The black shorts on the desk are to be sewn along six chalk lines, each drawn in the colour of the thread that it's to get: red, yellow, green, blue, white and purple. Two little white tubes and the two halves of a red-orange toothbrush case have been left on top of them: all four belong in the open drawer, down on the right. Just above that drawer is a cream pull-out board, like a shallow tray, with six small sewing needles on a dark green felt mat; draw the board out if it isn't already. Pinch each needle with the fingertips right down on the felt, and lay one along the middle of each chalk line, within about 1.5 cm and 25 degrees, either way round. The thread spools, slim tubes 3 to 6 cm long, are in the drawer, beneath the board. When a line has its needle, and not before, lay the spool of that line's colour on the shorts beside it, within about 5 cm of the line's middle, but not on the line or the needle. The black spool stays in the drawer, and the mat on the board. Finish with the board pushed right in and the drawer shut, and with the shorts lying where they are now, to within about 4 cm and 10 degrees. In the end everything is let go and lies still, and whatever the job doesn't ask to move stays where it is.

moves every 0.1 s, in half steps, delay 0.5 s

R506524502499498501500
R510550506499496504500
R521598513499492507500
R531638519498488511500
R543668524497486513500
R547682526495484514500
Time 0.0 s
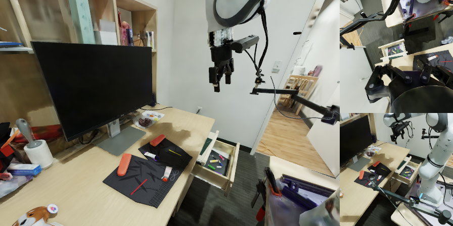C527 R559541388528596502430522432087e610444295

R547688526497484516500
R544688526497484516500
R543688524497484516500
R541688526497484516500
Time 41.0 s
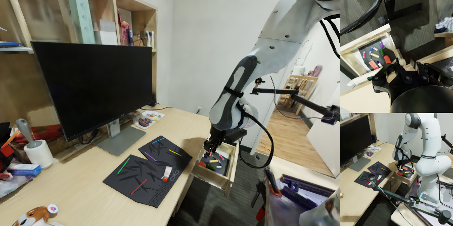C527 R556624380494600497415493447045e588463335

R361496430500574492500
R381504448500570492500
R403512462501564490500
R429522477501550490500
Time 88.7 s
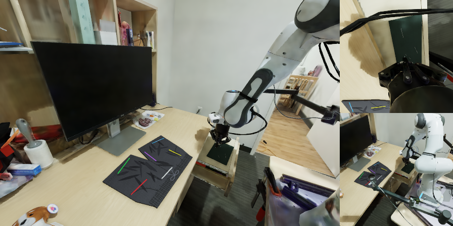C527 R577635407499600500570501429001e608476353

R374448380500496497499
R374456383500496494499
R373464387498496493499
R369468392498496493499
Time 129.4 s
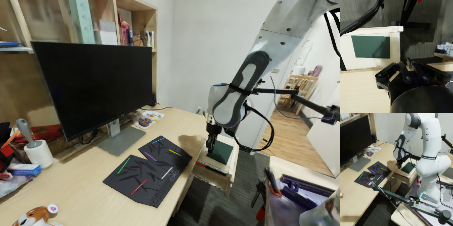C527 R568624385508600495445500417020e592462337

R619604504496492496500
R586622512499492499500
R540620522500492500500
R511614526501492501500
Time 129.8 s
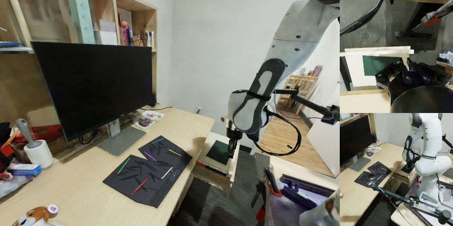C527 R596630382514599492446501416020e598465341

R500584527503492503500
R497556527503492503500
R497534524503494503500
R497522524503494503500
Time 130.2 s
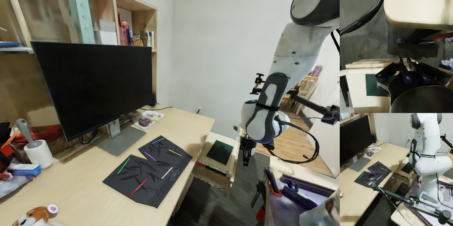C527 R612642379517598489446500416020e600473350

R475518534508496509500
R454518542509496514500
R429520552514496520500
R414520557514498526500
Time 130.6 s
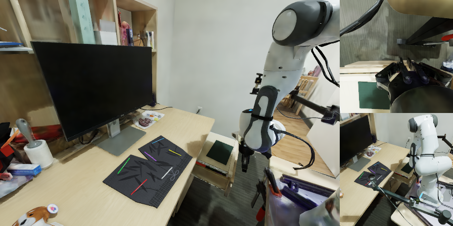C527 R613650380517598488448499415020e598481356

R409520561516498527500
R409520563514500529500
R398520570517500532500
R388520575519500533500
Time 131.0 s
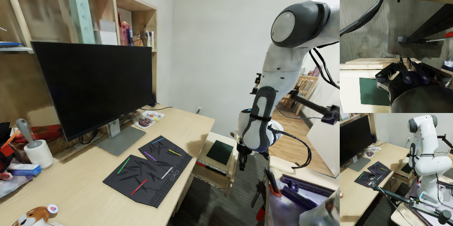C527 R608651384514599492449500414020e599482357

R381518579520500534500
R376518582522498536500
R375516584522498538500
R373514585524500540500
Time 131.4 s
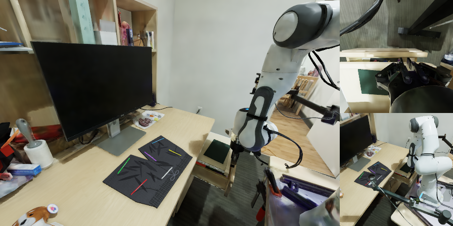C527 R598651389505600497449500414020e601484358

R388514575520500534500
R405512565519500530500
R435510549513498522500
R458510535509498516500
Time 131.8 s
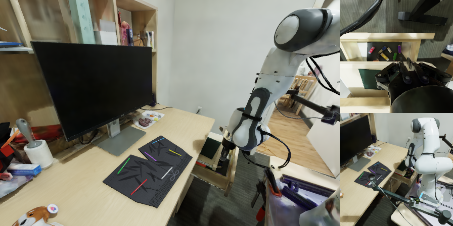C527 R584652398491599505450500414020e605488361

R475508526506498511500
R483506522506500508500
R483504519506498508500
R484504518505498507500
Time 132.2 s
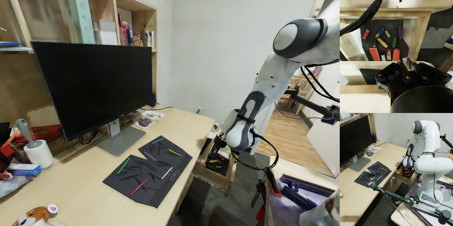C527 R570653406478597513449500414020e608493364

R485504516505500507500
R491504513
R495502509
R497502503
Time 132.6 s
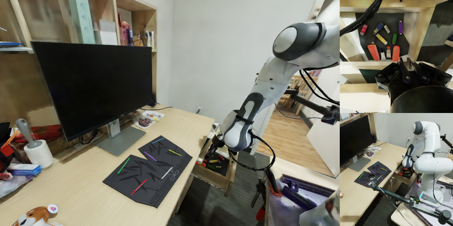C527 R568653407475596514449499414020e610496365

hold
hold
R501498496
R501498496
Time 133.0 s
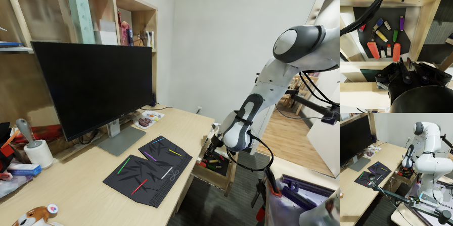C527 R566654409472595516449500414020e611498366

R501498496
R501498496
R501498496
R501498496
R501498496
R522500487
R546502479
R557506478498504496500
R567512482498508493500
R569516492496526486500
R565520499492544479500
R573534514488568468500
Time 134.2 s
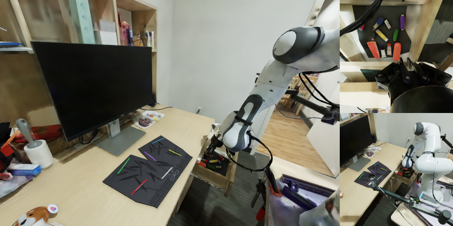C527 R566654410471594517449500414020e612498366

R578540527486584461500
R586544539485594457510
R588548549485598454510
R578546548488590460507
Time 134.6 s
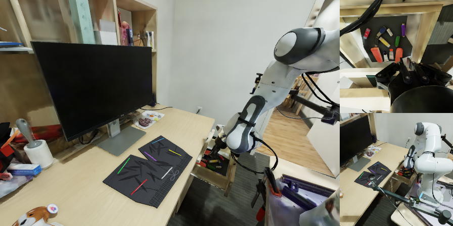C527 R574656409475595517444500417020e611499366

R569546543491582462500
R557550535494560473500
R554552529496542480500
R551560524498526487500
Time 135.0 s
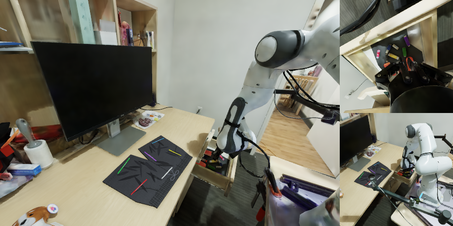C527 R585662411499599515416508446026e592500363

R551564518498518493500
R539548513500512494500
R526532510498508496500
R516516509500508497500
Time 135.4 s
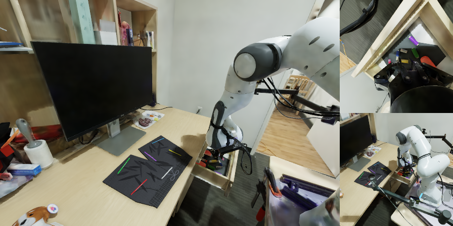C527 R593668416520598506404521480030e575507359

R510506509499508499500
R512502508499508499500
R513502503499506499500
R514504502
